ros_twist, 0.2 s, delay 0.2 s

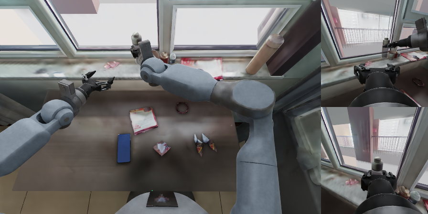R 791 124 307, 87 32 -38, 34 -94 1, 48. L 622 276 283, 87 -32 -38, -35 -94 0, 103. Camera 150 0 906, 43 1 -91, 0 -100 -1

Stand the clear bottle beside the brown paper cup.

right_twist: {linear: {x: 0.006, y: -0.001, z: -0.017}, angular: {x: 0.00, y: 0.00, z: 0.00}}
right_gripper: {position: 0.005}
left_twist: {linear: {x: 0.000, y: 0.000, z: 0.000}, angular: {x: 0.00, y: 0.00, z: 0.00}}
left_gripper: {position: 0.103}
